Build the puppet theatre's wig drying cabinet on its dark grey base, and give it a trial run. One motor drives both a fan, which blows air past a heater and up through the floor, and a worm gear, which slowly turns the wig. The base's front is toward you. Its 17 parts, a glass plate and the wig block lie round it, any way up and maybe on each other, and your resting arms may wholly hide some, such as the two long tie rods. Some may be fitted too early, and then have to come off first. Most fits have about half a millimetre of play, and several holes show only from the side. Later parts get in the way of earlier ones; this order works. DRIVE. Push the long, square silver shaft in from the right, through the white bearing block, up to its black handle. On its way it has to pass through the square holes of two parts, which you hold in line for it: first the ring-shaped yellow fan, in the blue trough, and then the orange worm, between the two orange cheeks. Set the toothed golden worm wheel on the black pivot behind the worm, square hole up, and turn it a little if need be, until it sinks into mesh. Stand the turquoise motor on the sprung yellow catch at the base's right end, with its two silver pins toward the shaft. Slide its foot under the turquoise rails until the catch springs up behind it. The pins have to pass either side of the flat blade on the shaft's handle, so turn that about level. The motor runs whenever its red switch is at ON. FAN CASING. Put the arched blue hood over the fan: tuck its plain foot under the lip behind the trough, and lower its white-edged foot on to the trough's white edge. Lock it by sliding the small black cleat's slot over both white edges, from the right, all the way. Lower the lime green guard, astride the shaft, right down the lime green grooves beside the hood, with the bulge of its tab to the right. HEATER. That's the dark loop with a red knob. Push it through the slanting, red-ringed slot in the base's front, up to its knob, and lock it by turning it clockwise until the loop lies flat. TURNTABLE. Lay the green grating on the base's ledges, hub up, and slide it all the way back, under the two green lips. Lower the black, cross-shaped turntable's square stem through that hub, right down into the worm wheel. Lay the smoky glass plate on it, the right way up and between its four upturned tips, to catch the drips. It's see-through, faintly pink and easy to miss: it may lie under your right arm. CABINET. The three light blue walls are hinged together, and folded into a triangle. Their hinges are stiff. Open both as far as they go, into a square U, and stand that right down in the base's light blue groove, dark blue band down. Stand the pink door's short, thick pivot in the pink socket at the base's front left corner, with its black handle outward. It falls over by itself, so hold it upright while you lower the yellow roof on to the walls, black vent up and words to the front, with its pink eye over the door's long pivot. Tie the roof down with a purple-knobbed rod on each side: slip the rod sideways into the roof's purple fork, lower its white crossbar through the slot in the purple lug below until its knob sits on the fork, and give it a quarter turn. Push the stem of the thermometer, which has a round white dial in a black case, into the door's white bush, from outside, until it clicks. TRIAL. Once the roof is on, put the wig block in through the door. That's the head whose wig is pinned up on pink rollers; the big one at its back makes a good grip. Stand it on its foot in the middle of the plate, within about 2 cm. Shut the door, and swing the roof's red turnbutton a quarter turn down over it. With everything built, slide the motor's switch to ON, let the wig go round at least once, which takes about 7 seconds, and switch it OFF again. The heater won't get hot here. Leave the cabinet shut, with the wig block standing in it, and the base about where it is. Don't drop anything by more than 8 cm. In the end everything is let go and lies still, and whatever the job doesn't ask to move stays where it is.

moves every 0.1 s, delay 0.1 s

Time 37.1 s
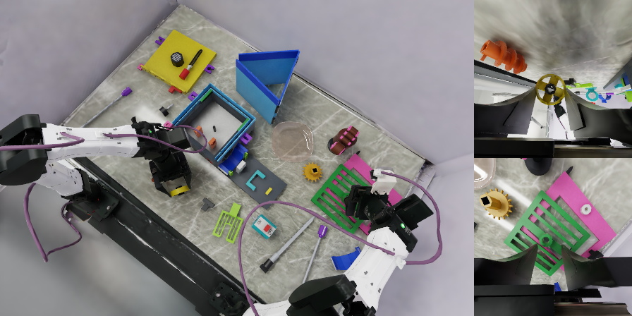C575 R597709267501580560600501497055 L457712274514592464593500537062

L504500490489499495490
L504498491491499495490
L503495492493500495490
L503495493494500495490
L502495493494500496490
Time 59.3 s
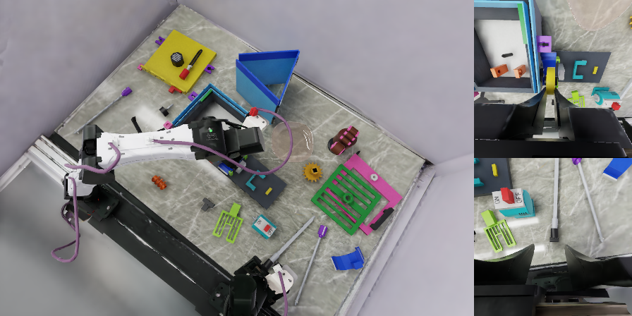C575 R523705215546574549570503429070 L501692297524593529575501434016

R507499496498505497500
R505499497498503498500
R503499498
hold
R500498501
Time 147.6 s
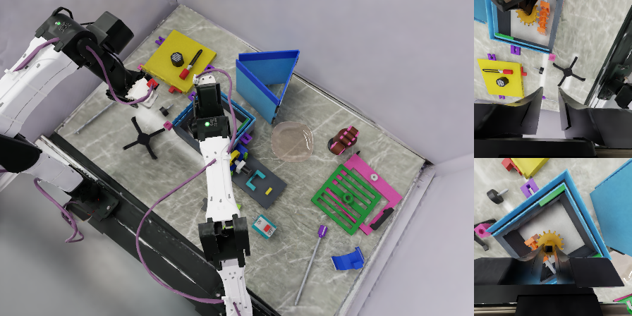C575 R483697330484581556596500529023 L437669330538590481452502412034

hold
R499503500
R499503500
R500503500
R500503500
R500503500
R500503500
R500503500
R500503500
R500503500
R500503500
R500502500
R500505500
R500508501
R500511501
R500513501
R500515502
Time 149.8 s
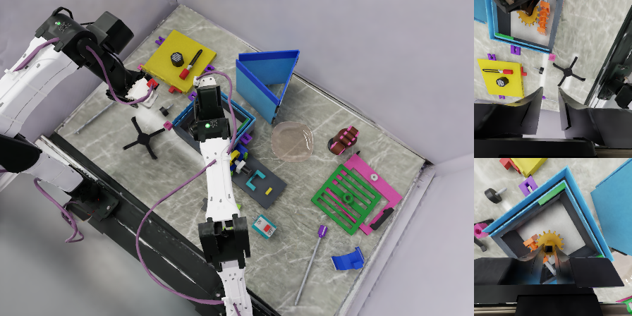C575 R483699330484581556596499529023 L437669330538590481452502412034

R500506501
R499506501
R500505501
R500504500
R500504500
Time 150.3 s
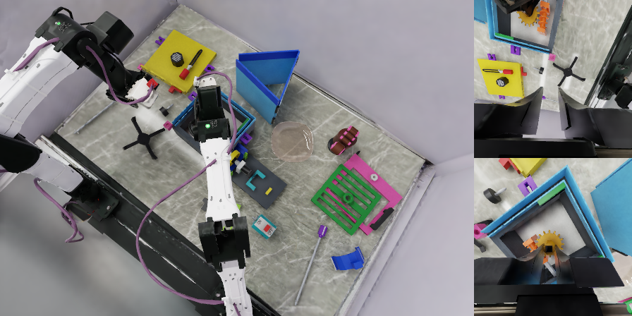C575 R483700330484581557596499528023 L437669330538590481452502412034

R499503500
R499502500
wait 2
R500505500
R500508500
R500510500
R499512500
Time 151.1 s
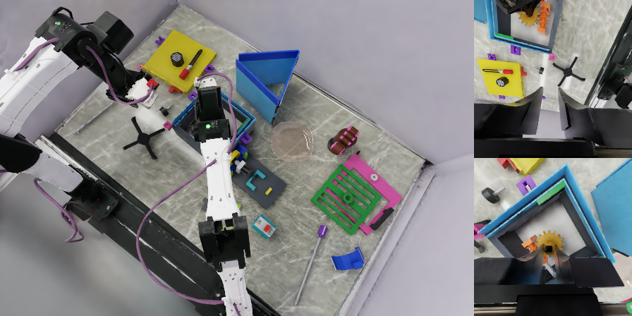C575 R484701330484581557596499528023 L437669330538590481452502412034

R499512500
R499512500
R500509500
R500507500
R500505500
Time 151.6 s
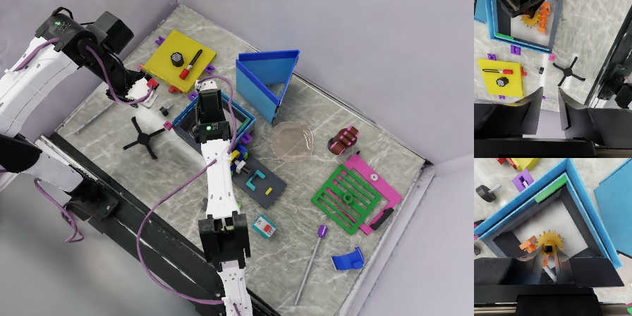C575 R484704330484581557596499528023 L437669330538590481452502412034

R499504500
R499504500
R499504500
R500504500
R500504500
R500504500
R500503500
R500502500
hold
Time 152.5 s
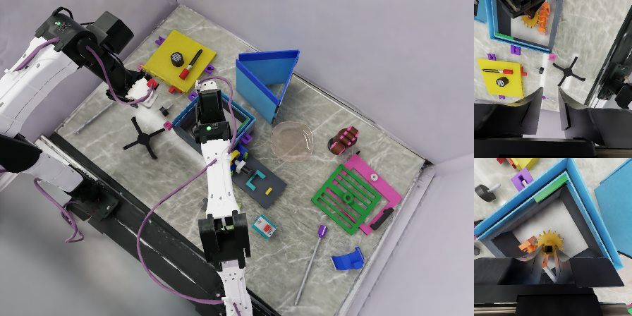C575 R484704330484581557596499528023 L437669330538590481452502412034

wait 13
R500501499500500500525
R500501499500500500525
R500501499500500500522
R501495500
R503484494
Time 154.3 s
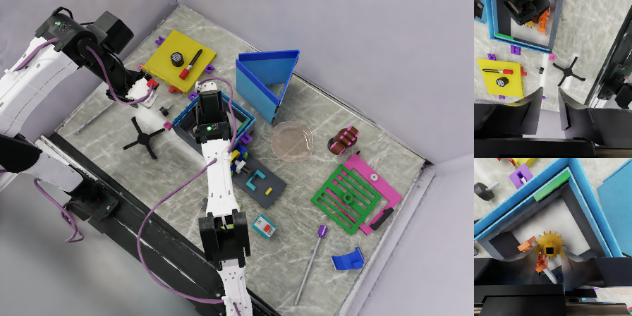C575 R483706330483581556596500529047 L437669330538590481452502412034

R505474489
R506465485
R506456481
R504456485
R502458490
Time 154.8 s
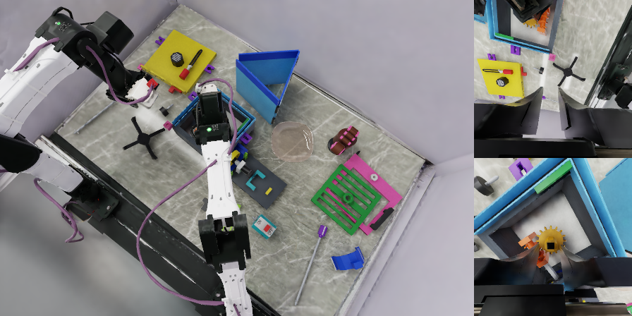C575 R484705327483582554596500529047 L437669330538590481452502412034

R502465494503500500500
R502471495
R502473496
R502472498504500500500
R501472499504500500500
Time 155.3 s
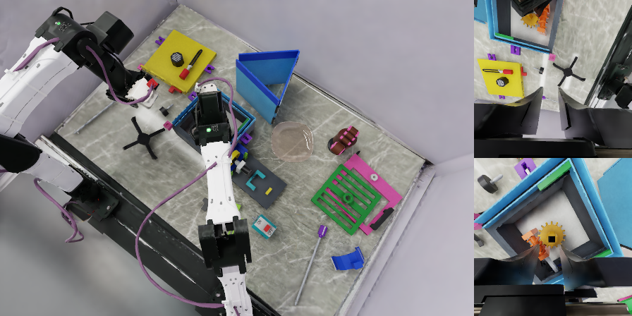C575 R484702325483583553596501529047 L437669330538590481452502412034

R501475501504500500500
R501484502503500500500
R501494503
R501502502
R501503502
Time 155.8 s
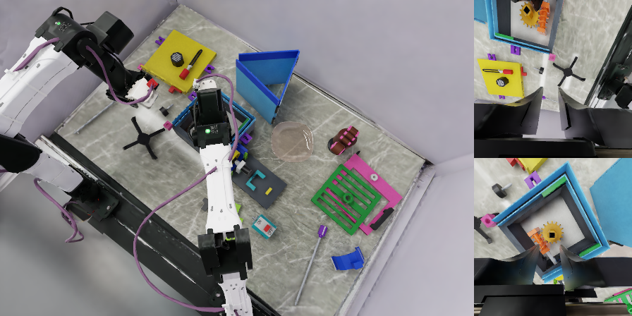C575 R484694325483581556596500529047 L437669330538590481452502412034

R501503502
R501503502
R500505501
R500505501
R500505501
R500505501
R500505501
R500505501
R500505500
R500505500
R500505500
R500505500
R500504500
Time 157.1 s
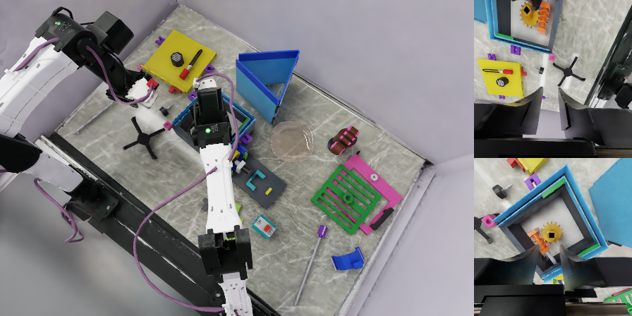C575 R484694325483581556596500529047 L437669330538590481452502412034

R500503500
hold
hold
hold
R505494490498498499529
R510488480496496497529
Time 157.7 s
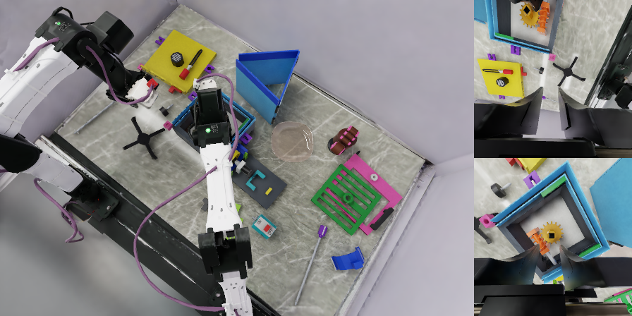C575 R484695325483581556596500529047 L437669330538590481452502412034

R516485467494494496520
R521481455491492495500
R521475448491491495500
R521473447492490494500
R520478445492489494500
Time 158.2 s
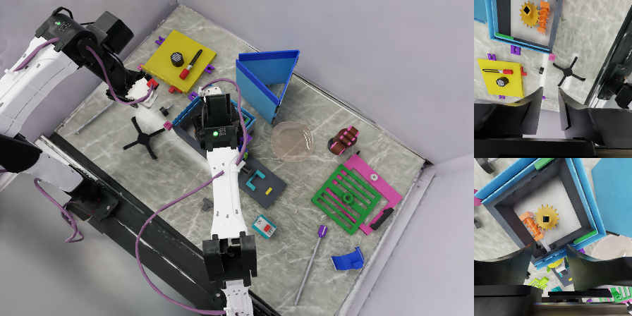C575 R491694316485586548594497535075 L437669330538590481452502412034

R519487442490488494500
R513492455491491496500
R514493456491491496500
R515493454491490496500
R518493446490489495500
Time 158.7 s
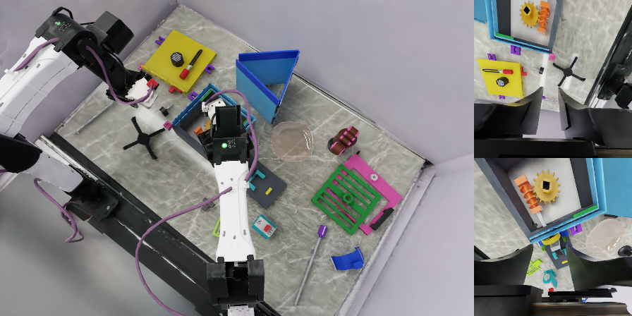C575 R498691302486591539589494545075 L437669330538590481452502412034

R514490455492492496500
R514489456493492496500
R515491454492491496500
R519495445489490494500
R515494454491492496500
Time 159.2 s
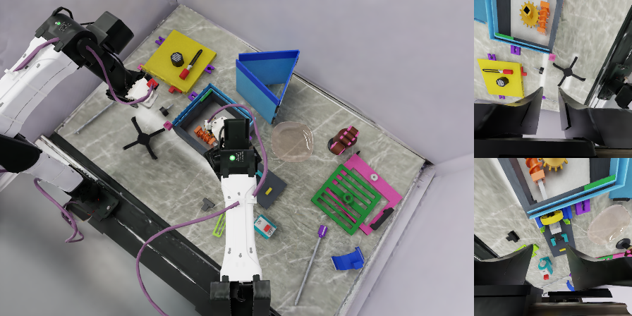C575 R504691289488594530584494554075 L437669330538590481452502412034

R516495454491492495500
R516498452491491495500
R520502444489490493500
R516500453490493495500
R517501455491492494500
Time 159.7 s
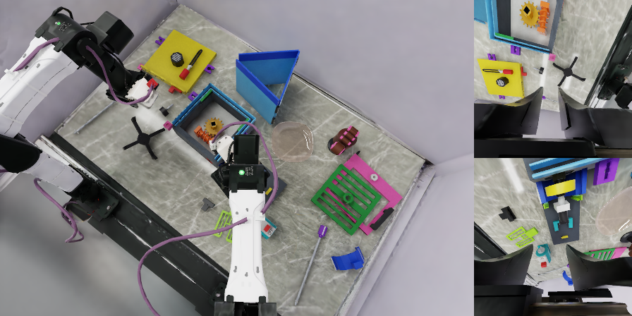C575 R510692275490597521578495562075 L437669330538590481452502412034

R517504455491492494500
R520510446489491493500
R516506456491493495500
R515505459491493495500
R513506463492493495500
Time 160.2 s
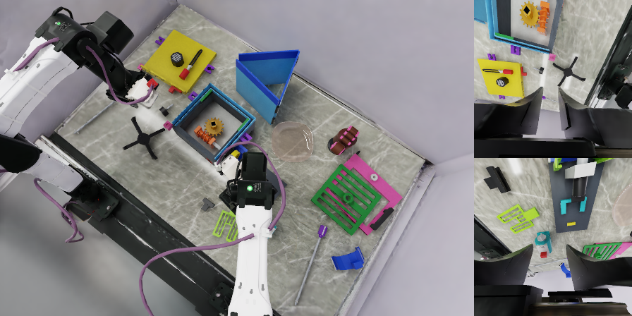C575 R515695263494599512573496568075 L437669330538590481452502412034

R513509460491493495500
R512507463492494495500
R510503471494495496500
R508502475495496497500
R507501477496496497500
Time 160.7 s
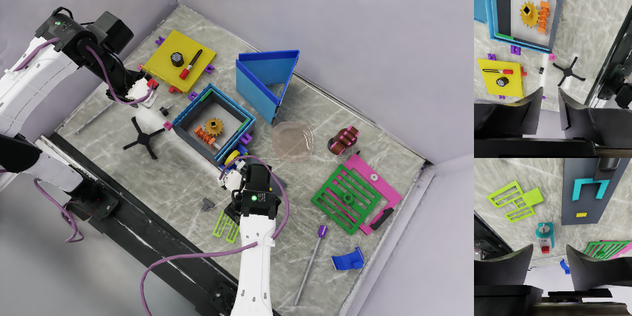C575 R520699254497600505568498573075 L437669330538590481452502412034

R506502478496497497500
R506501479496497497500
R505501480496498498500
R505501480496498498500
R505501480496498498500
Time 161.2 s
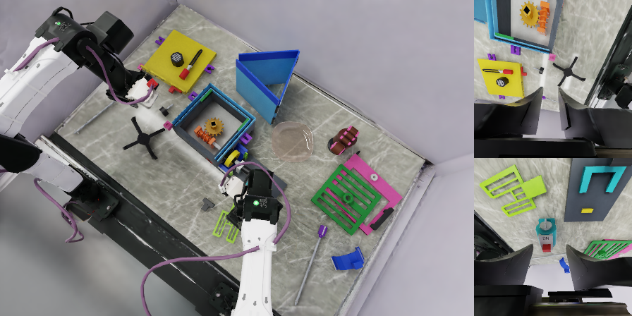C575 R522701250499600503566498576075 L437669330538590481452502412034

R503499483497498498500
R502498485497499499500
R501497487
R501497487
R500497487
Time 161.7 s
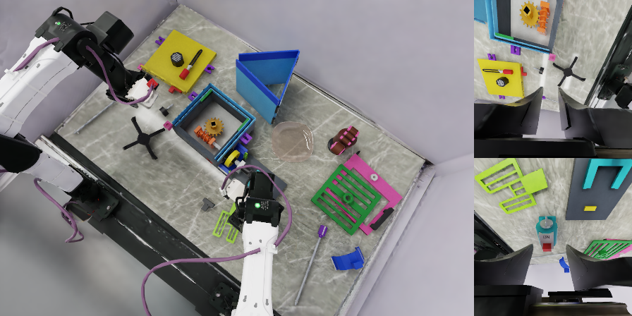C575 R523701248500600502564498576075 L437669330538590481452502412034

R500497487
R500497487497500499500
R500498488497500499500
R500500491497500500500
R499501495
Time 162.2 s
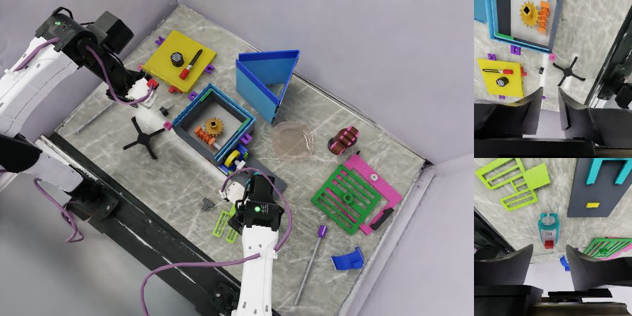C575 R523701246501600501564498577075 L437669330538590481452502412034

R499501498
hold
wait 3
R500511501
R501520502
R501520502
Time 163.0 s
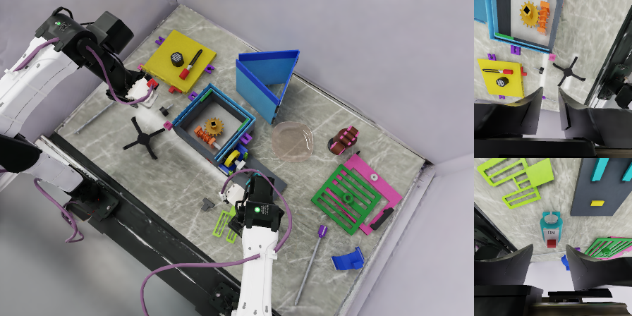C575 R523701244501600499564500577075 L437669330538590481452502412034

R502521506
R502520509503501500500
R502520509503501500500
R501517508
R501514509
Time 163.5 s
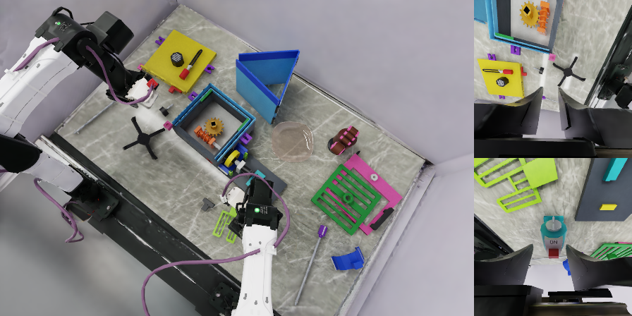C575 R523708243500600498565501576075 L437669330538590481452502412034

R501513508
R501514507
R501515506
R501514506
R501511506
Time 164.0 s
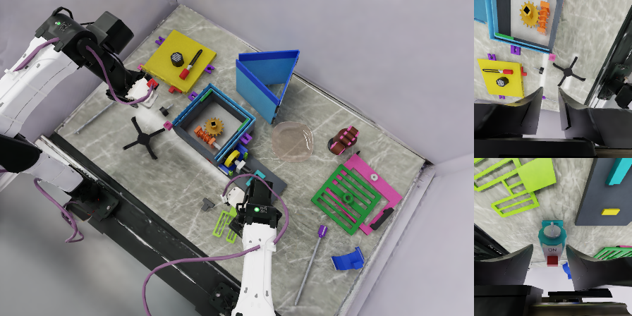C575 R523712244501600499565501576075 L437669330538590481452502412034

R501508506
R501506506
R500505505
R500505504
R500505504
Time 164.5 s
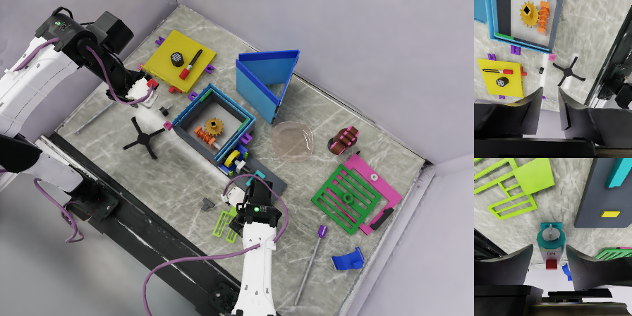C575 R523713244501600500565500576075 L437669330538590481452502412034

R500505503
R500503502
hold
hold
R500500500500500500463
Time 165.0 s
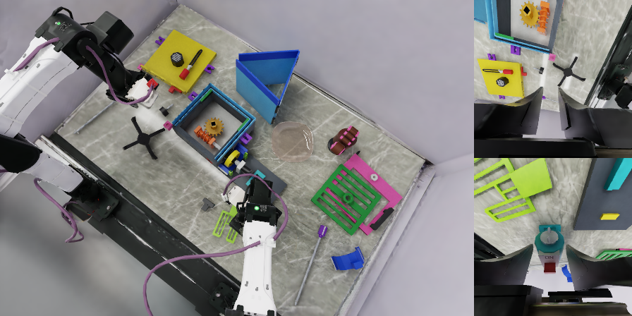C575 R523714245501600500565499576075 L437669330538590481452502412034

R500500500500500500462
R500500500500500500473
R500500499500500500487
R500500499500500500486
R500500499500500500486
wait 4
R500489501
R500479502
R502465515
R504451529
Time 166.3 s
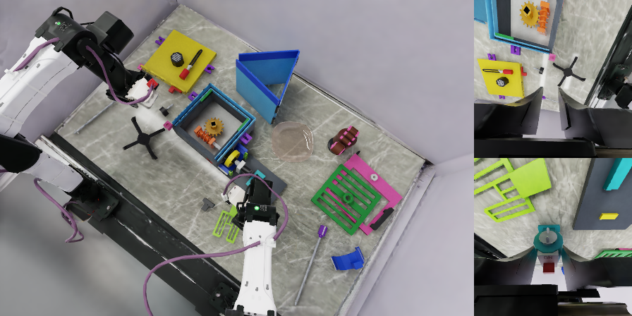C575 R523713245501600499565500576052 L437669330538590481452502412034

R506454542
R506466544
R504481532496500500490
R503492525495500500490
R503496522496500500490
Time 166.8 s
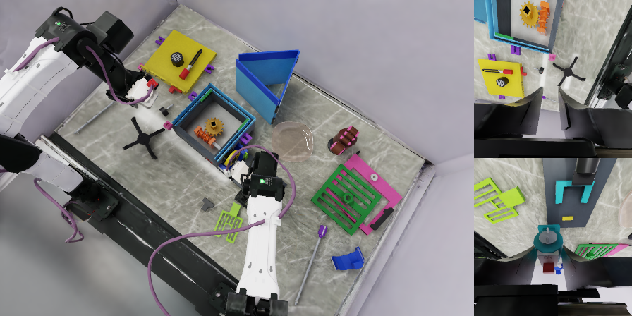C575 R526703262501600502565498576052 L437669330538590481452502412034

R502497521
R502496521
R501494517
R501493515
R501493512
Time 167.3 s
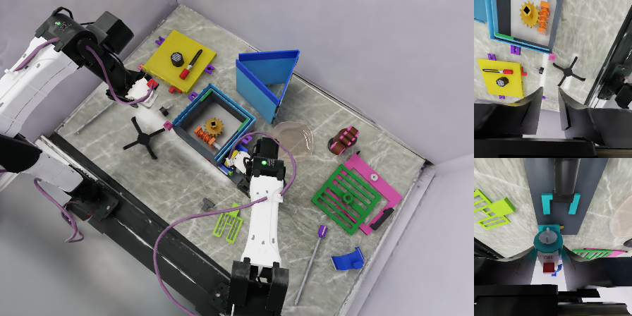C575 R527706269501600499565501576052 L437669330538590481452502412034

R501494512
R501494511
R500494512
R500493512
R500492511
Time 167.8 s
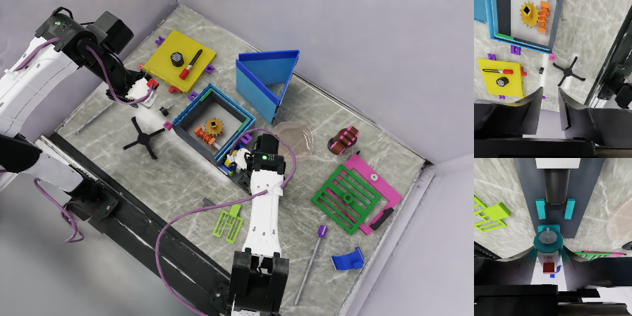C575 R528708272500600498565502576052 L437669330538590481452502412034

R500490509
R500489506
R500488506
R500488505
R500488505
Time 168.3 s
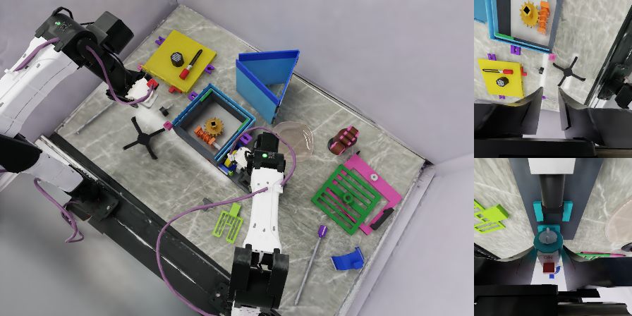C575 R528709273500600497565502576052 L437669330538590481452502412034

R500490504
R500493502
R500496499
R500497499
R500498500
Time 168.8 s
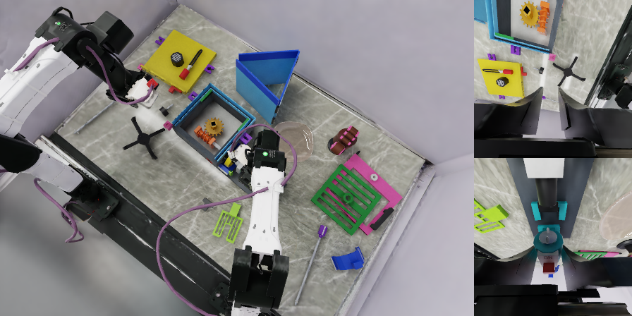C575 R528707275501600499565500576052 L437669330538590481452502412034

R501498501
R501498501
R501498501
R500498501
R500498501
R500498501
R501498501
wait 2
R501504500500501500490
R501509500
R501511500499501501490
R500514499
R500517499
R499518499
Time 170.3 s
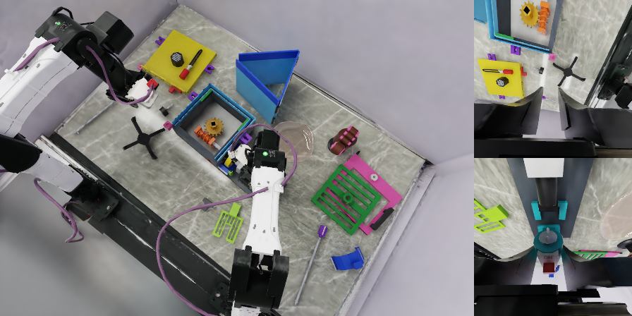C575 R528707275501600499565500576052 L437669330538590481452502412034

R499521498497501501490
R498524495496500502490
R498524494496500502490
R498524493495500502490
R498522493495500502490
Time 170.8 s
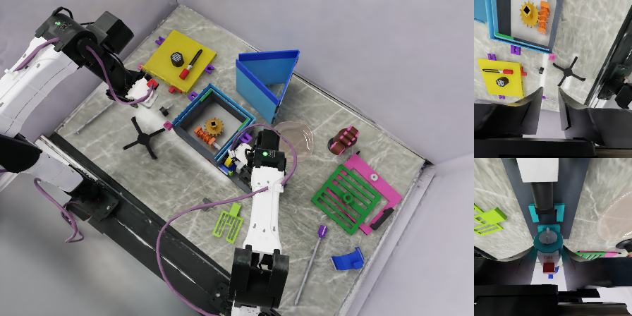C575 R528707276501600501566499575052 L437669330538590481452502412034

R498520494496500502490
R498519494496500502490
R498519494496500502490
R498517494496500502490
R498511496
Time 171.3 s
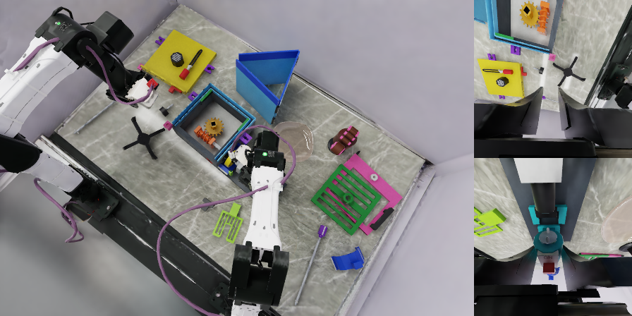C575 R528710275501600499566500575052 L437669330538590481452502412034

R499506498
R499506498
R497505502501500503490
R496505505504499504490
R493505508504499504490
R490505511505499505490
R487505513504499505490
R484504516505499505490
R482504518505499505490
R480504520505500505490
R477504524505499505490
R474504526506498506490
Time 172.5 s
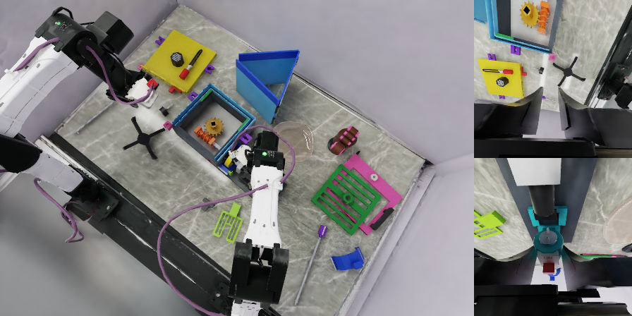C575 R528711275501600499567501574052 L437669330538590481452502412034

R472503527506497507490
R473503524506497507490
R473503526507497507490
R474503525508496507490
R473503527509496508490
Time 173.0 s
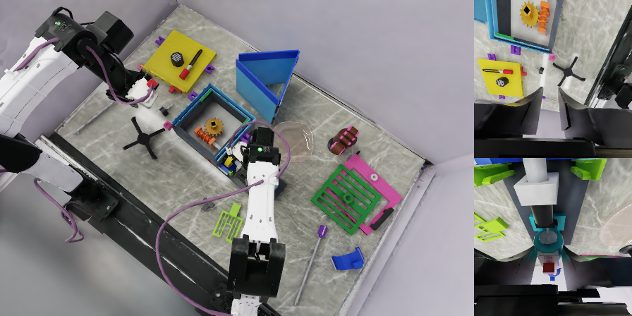C575 R526711277501600498568501574052 L437669330538590481452502412034

R471503529509496509490
R469503532510495509490
R467502534510495510490
R467502534511495510490
R467503533511495511490
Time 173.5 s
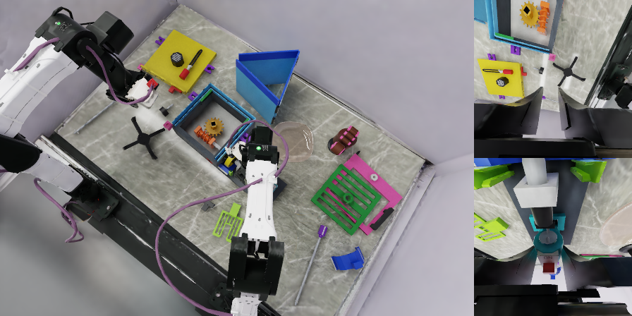C575 R526711278503600497568501573052 L437669330538590481452502412034

R467503533512495511490
R467503533512495512490
R467503533512495512490
R467503533512495511490
R467503533512495512490
R467503533512495512490
R467503533512495512490
R466503532512495512490
R465502531511494512490
R464502530511494513490
R463502528510493513490
R463502529510493513490
R464502529510494513490
R464502529510494513490
R464502529510494513490
R463502529510494513490
R464502529510494513490
R464502529510494513490
R463502529510494513490
R465501530511494512490
R466500532512494511490
R466500532512494511490
R466500532512494511490
R466500532512494511490
R466500532512494511490
R466500532512494511490
R466500532512494511490
R466500532512494511490
R466500532512494511490
R466501531512495511490
R466501530511495511490
R466501530511495511490
R466501531511495511490
R466501531511495511490
R466501531511495511490
R466501531511495511490
R466501531511495511490
R466501531511495511490
R466501531511494511490
R470504528510494509490
R474507525508495508490
R471506528510494508490
R468506531511494509490
R466506534512494510490
R464505536512494511490
R464505537513494511490
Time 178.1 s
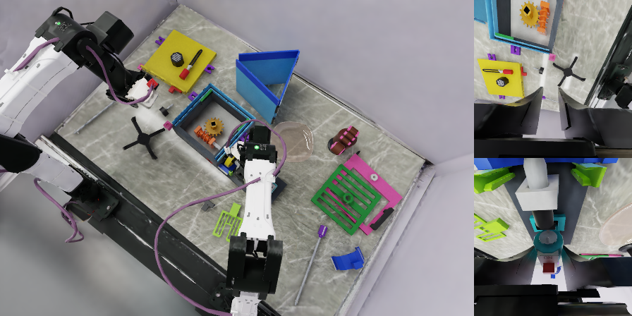C575 R524711278503600497568500574052 L437669330538590481452502412034

R466504535512495511490
R471503531511496510490
R470503533512496511490
R470503533512496511490
R470503533512496511490
R470503533512496511490
R470503533512496511490
R470503533512496511490
R470503533512496511490
R470503533512496511490
R470503533512496511490
R476502526509497509490
R482502519507497507490
R488501513504498505490
R492501508502498504490
R494501506501498503490
R497500503500499502490
R499500500499499501490
R501500497498499500490
R502500495497499500490
R504500493496499499490
R504500491495500499490
R505500489494500498490
R505500490495500498490
R505500490495500498490
R505500490495499498490
R505500490495499498490
R505500490495500498490
R505500490495500498490
R505500490495500498490
R505500491495500498490
R504500491495500498490
R504500491495500499490
